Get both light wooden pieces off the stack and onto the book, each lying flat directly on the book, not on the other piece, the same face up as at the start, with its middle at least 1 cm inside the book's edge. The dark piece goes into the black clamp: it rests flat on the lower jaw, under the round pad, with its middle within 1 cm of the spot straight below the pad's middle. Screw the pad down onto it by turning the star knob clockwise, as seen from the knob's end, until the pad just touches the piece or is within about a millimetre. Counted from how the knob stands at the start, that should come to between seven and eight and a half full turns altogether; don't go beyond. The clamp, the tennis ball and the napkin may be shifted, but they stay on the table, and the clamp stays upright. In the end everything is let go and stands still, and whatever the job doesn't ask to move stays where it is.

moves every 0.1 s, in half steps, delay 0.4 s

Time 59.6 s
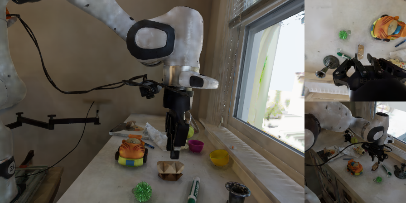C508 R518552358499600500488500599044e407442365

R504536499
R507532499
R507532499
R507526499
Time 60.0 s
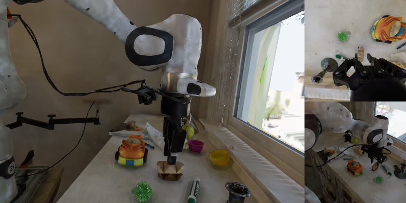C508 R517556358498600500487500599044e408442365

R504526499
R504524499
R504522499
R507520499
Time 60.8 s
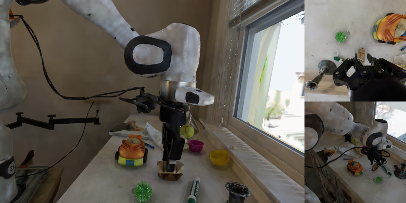C508 R516561358497600500487500599044e410443365

R504514499500500497460
R501510499500500497470
R501506499499500499478
R500506500500500500478
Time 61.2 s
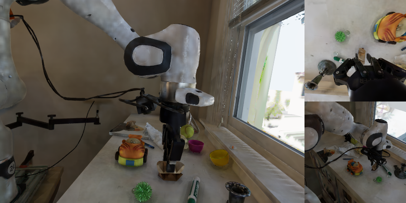C508 R517561358498600500487500599036e410443365

R499506499500500500478
R499506499
R499506499
R499506499
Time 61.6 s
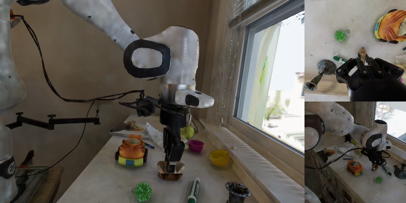C508 R517562358500600500488500599023e410443365

R499506499
R497506500
R497506500
R497506500
R497506500
R497506500
R497506500
R497506500
R497506500
R497506500
R497506500
R497506500
R497506500
R497506500
R497476500
R497448500
R496420501
R494394503
R488380514
R481378524
R469396543
R460416557
R452440568496504504490
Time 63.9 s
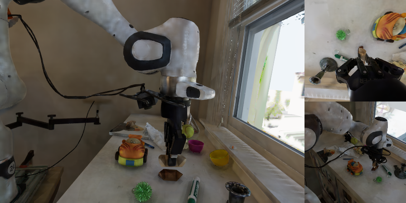C508 R518556359501600501487499599023e407442365

R446458574494504503490
R440472573494504503490
R437478573494504503490
R436480572494506503490
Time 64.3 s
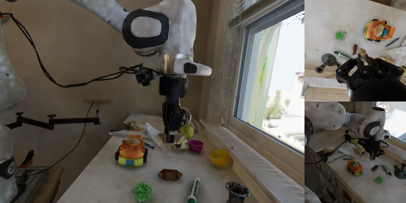C508 R516544366501600502486498599023e400441365

R436478569494506503490
R437478571494506503490
R437478571496504501490
R437478571496504501490
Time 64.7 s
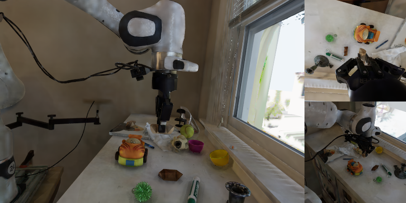C508 R510542379500600502486498599023e395440366

R439478572496504501490
R439478575496506501490
R439478575497506500490
R440478576499506501490
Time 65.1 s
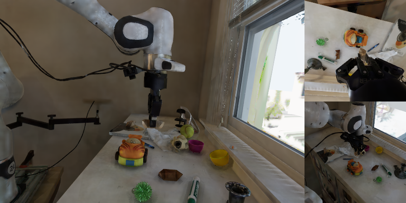C508 R503542391500600502486498599023e391440366

R440478576499506501490
R442478575499506501490
R442478575499506501490
R442480575499506501490
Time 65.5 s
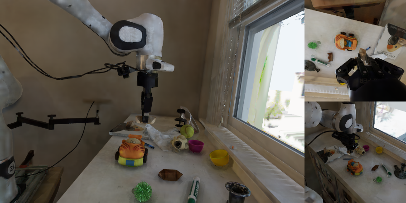C508 R496542404500600501485500599023e387440367

R442480575499506501490
R443482574499506501490
R444486575499506501490
R447500569497506500490
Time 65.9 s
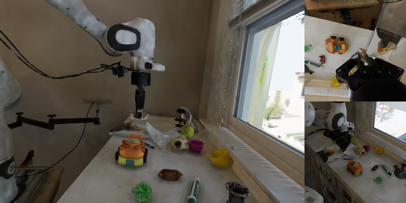C508 R489542416500600501485499599023e385440368

R452514568497506500490
R462532556497506500490
R473542545499506501490
R484542532499506501490
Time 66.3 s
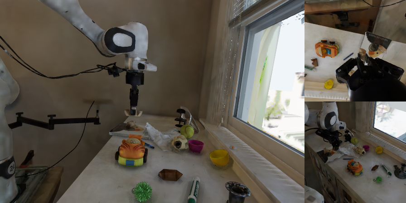C508 R482542428500600501485499599023e384440369

R491526520499506501490
R494520514500506500490
R495514513
R496512510
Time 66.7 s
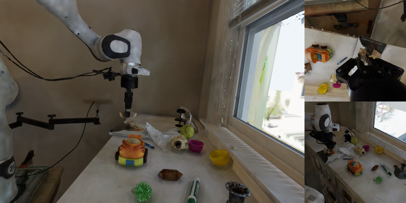C508 R476548437500600500485500599023e385440370

R494510511
R496510510
R496508510
R496508510
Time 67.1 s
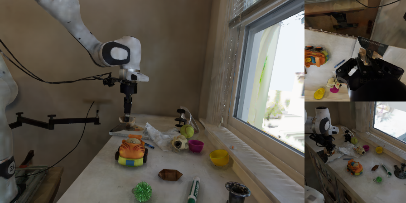C508 R476553438499600500486500599023e388440372

R496506510
R497500508
R498494507
R500490506
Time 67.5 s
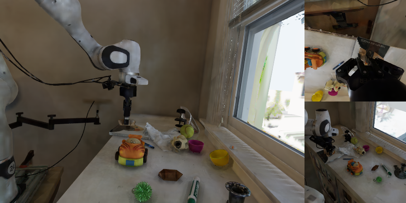C508 R475556439499600500486500599023e389440373

R498488504
R498488504
R500488503
R503488500
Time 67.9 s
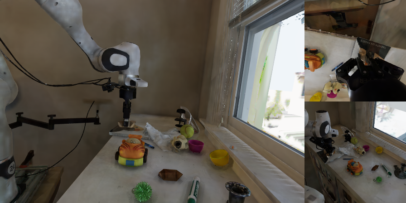C508 R475558439499600500486499599023e390440373

R503490497
R502494496
R500496494
R499498493
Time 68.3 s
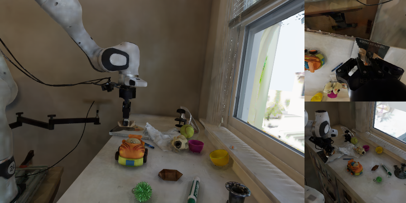C508 R474558440499600501488499599023e390440373

R499500496
hold
hold
hold
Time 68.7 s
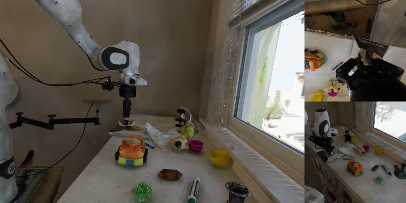C508 R475557441500600501488499599023e389440373

hold
R501512499
R501522499
R501528499
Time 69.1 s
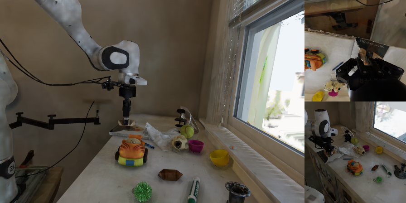C508 R475557440500600500488500599023e389440373

R500534500
R501536501
R503536503
R504534502
R503530503
R503526503
R503524503
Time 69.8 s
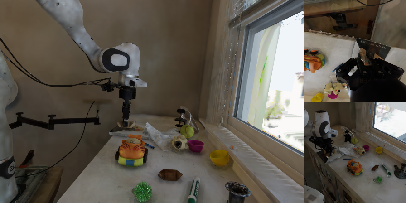C508 R474559440499600499488501599023e391440374

R503520503
R503518503
R503518503
R503516503
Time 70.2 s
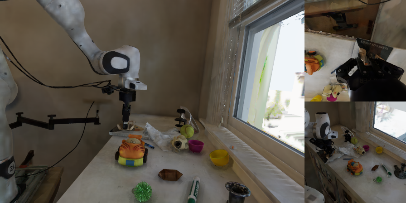C508 R474562440498600499488501599023e392440374

R501514501501500499522
R501510501501500499522
R503504500500500500522
R501502499500500500513
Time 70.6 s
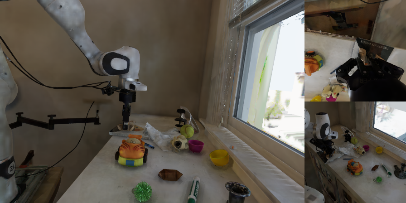C508 R474563440499600499488501599023e393440375

hold
hold
hold
hold
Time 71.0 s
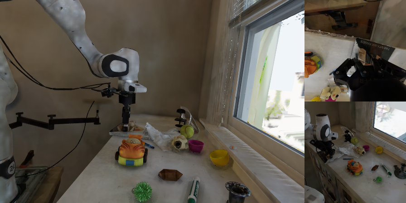C508 R474564440499600500488500599042e393440375

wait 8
R500472500
R500444500
R500418500
R499400499
R503396500
R508398503
R524410508
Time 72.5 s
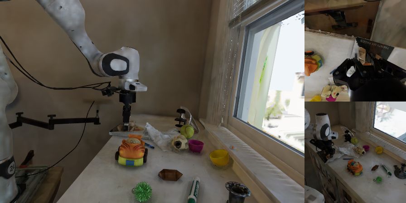C508 R475562440500600500488500599044e392440374

R539422512
R556442518501498507500
R572458523501498507500
R583476526500496508506
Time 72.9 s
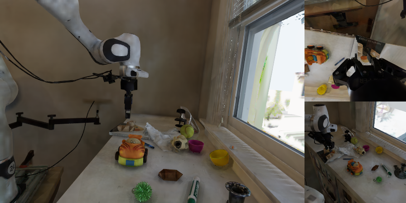C508 R477547441502600499488501599044e387440372

R590486531500496508506
R594492532498494507507
R595494534498494507500
R593494533498494507500
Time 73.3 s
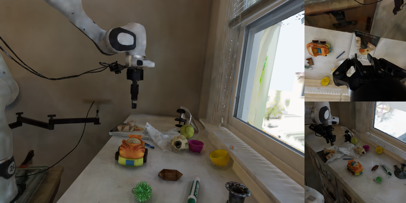C508 R484537443503600500490500599045e389440373

R593492533500496508500
R594492532500496508500
R594492532498496507500
R595492534498494507506
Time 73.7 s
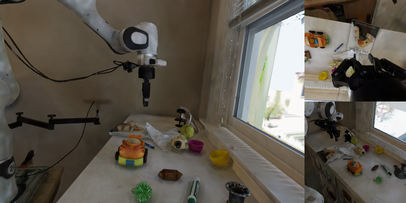C508 R497535447503600500490500599053e400441377

R594492535498494507506
R594494535498494507506
R595494534498494507500
R595496534498494507500
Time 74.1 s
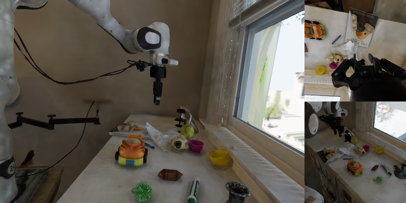C508 R509533450503600501490500600054e411444381

R588498532498494507500
R570502527498496507500
R560504526497494506500
R549506522497494506500
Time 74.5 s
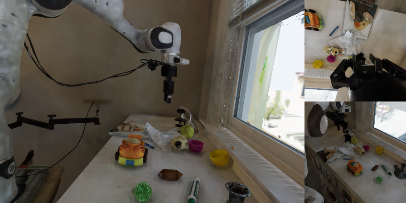C508 R520531454502600501490500600061e421449384

R542504521497494506500
R535506519497494506500
R529506516497494503500
R525508515497494503500
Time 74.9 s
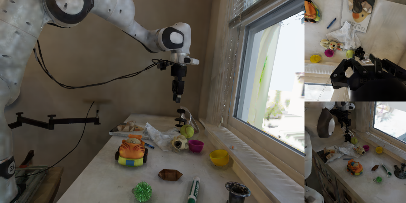C508 R532530457501600501490499600061e432456388

R515514510497494503500
R507520507496494504500
R501526504496494504500
R498524504496494504500
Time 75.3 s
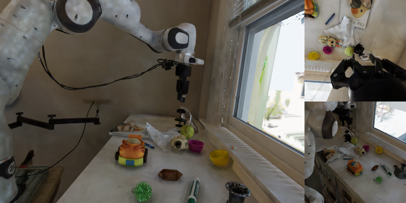C508 R538529459501600501491499600061e437460391

R497520503496494504500
R499514501497494503500
R499512501497494503500
R500510503497494503500
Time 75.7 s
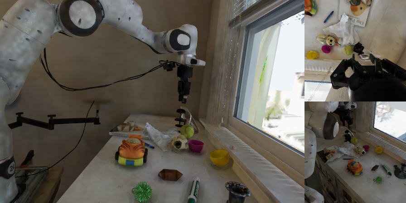C508 R539531460501600501491499600061e438462392

R500510503497494503500
R498508504497494503500
R497506503
R497504503
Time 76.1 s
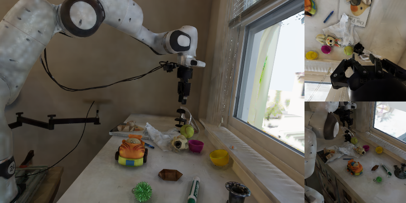C508 R539532460501600501490499600061e439463392

hold
hold
hold
hold
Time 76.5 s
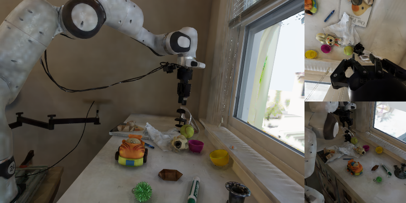C508 R539533460500600499488501599061e439463393

hold
hold
R499518499501484501500
R497538497501468501500
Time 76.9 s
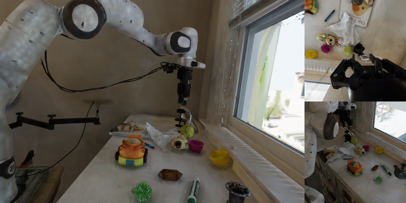C508 R539533460500600499487501599061e440464393

R497550497501460501500
R500558497503458500500
R500550500503464497500
R500540500503470497500
R497526500503480497500
R497516500503486497500
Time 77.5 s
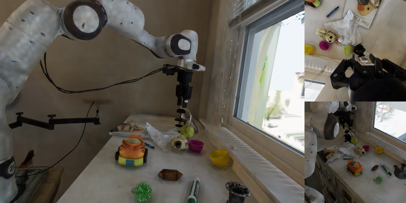C508 R539537460498600498473501596061e440464393

R499510501502492496495
R499506501502494496495
R500506500502496496500
R500506500
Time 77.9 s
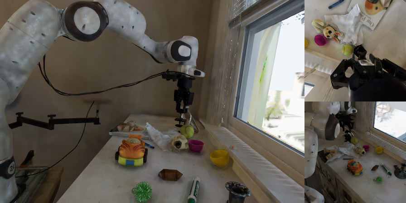C508 R539543460498600499460500592061e441465393

R500506500
R500504497
R497500494
R497496494
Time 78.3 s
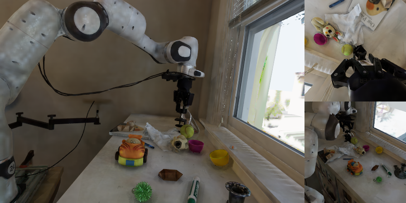C508 R539543460498600499458500591056e441465393

R497494494
R496494496
R497496497500502500460
R499498499500502500460
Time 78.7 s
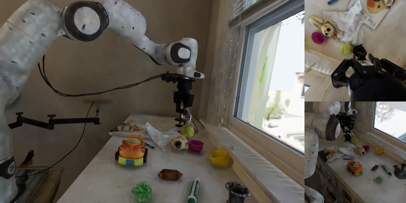C508 R539544460499600500457500590056e441465392

R500500500500502500460
R501502501500502500460
R501502501500502500468
R501502501500502500469
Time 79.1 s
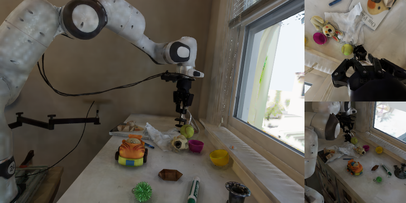C508 R539543460499600499457500590047e440464392

R501502501500502500469
R501502501500502500469
hold
hold
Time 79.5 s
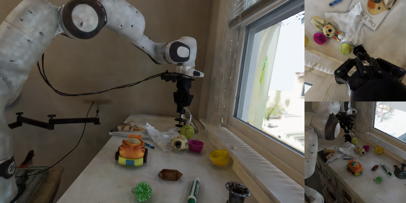C508 R539543460500600499457500590031e440464392

hold
hold
R501494501
R501484501
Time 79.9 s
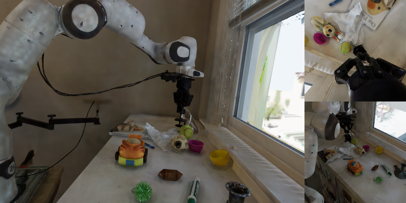C508 R539543460500600499457500590031e440464392

R503472506
R503462509
R495452518
R488446528
R471452539
R458462546
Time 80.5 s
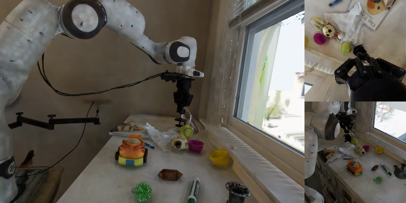C508 R539543460500600499458500591031e440464392

R448472547
R444476545
R441480540
R445482533
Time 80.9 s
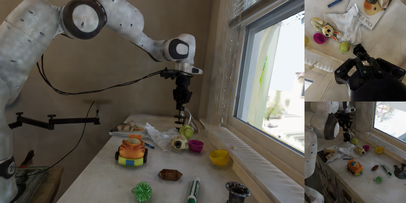C508 R537540463500600500458500591031e439464393

R456482523
R467490512
R477498505
R486500502
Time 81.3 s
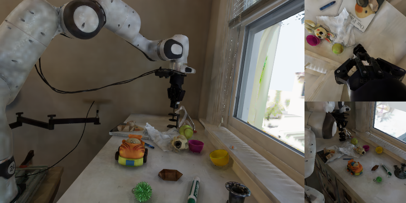C508 R530539471500600500458500591031e437463395

R490502501
R493500501
R496498501
R497496500
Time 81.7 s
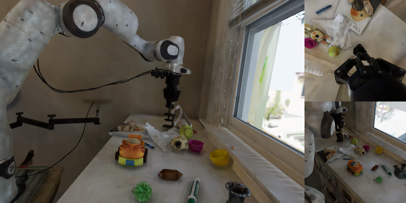C508 R526541474499600499458500591031e436462396

R497496500
R497500500
hold
R497502500
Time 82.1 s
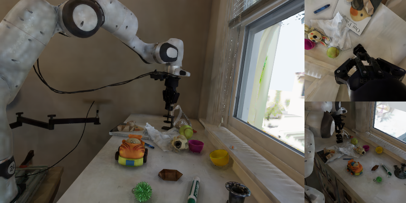C508 R525543474499600499458500591031e436462396

R499502499501498499534
R499502499500498500534
R499502499500498500534
R499498499500500500525
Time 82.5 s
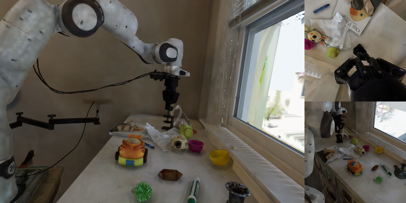C508 R525543474499600499458500591031e435461396

R500496500500500500515
R501496499500500500506
R501496499
R500496500
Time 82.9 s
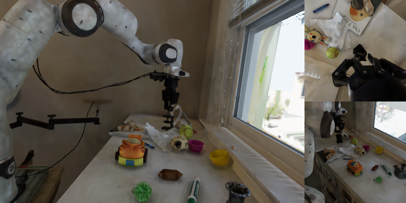C508 R525544474499600499458500591054e435461396

hold
hold
hold
hold
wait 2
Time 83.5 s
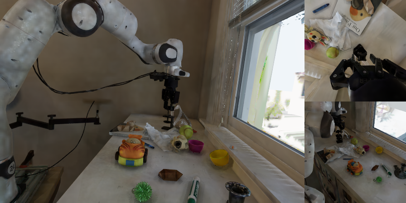C508 R525544474499600500458500591065e435461395

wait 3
R499486499
R499474499
R499452499
R500434500
R499434476500502503500
R498442452497504506500
R499458429497506508500
R499470415497506511500
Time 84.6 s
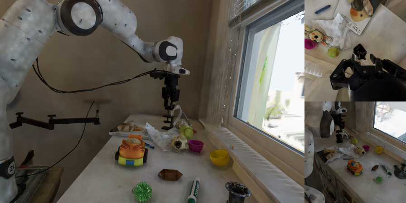C508 R525540474500600499458500591065e435461395

R497484409498506513500
R492494408500506514500
R488504406501506513500
R485508406501506513500
